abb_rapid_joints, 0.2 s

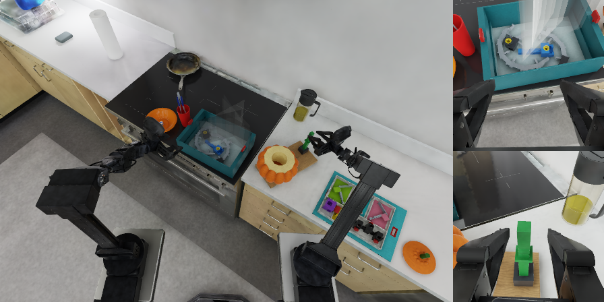R joints -30 46 5 101 57 -142, 551 -400 171, 80 50 -33, 53 -85 2, 44. L joints 2 6 40 -92 34 123, 427 208 250, 61 -51 -60, -64 -77 0, 78. Camera -99 -23 1082, 51 2 -86, 5 -100 1
T_ROB_R: MoveAbsJ [-30.0,45.9,5.1,101.2,57.3,-141.7], vmax, fine, tool0;
T_ROB_R: g_MoveTo 44.3;
T_ROB_L: MoveAbsJ [2.4,6.5,40.0,-92.5,33.8,123.4], vmax, fine, tool0;
T_ROB_L: g_MoveTo 78.0;

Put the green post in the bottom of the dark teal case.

T_ROB_R: MoveAbsJ [-28.9,47.2,4.3,101.5,56.2,-140.9], vmax, fine, tool0;
T_ROB_R: g_MoveTo 43.5;
